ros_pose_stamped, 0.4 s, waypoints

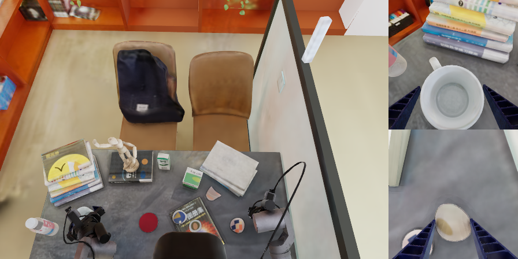R 299 -342 58, 29 -12 -95, -36 -93 0, 56. L 283 453 72, 54 54 -64, 71 -71 0, 103. Camera 80 -27 1278, 47 -1 -88, 1 -100 1
right_pose: {position: {x: 0.2989, y: -0.3423, z: 0.0580}, orientation: {x: 0.971, y: -0.180, z: 0.156, w: 0.031}}
right_gripper: {position: 0.0560}
left_pose: {position: {x: 0.2834, y: 0.4526, z: 0.0723}, orientation: {x: -0.837, y: -0.348, z: -0.390, w: 0.161}}
left_gripper: {position: 0.1028}

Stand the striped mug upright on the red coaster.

right_pose: {position: {x: 0.2990, y: -0.3422, z: 0.0579}, orientation: {x: 0.971, y: -0.180, z: 0.156, w: 0.031}}
right_gripper: {position: 0.0442}
left_pose: {position: {x: 0.2879, y: 0.4565, z: 0.0618}, orientation: {x: -0.837, y: -0.348, z: -0.390, w: 0.162}}
left_gripper: {position: 0.1034}
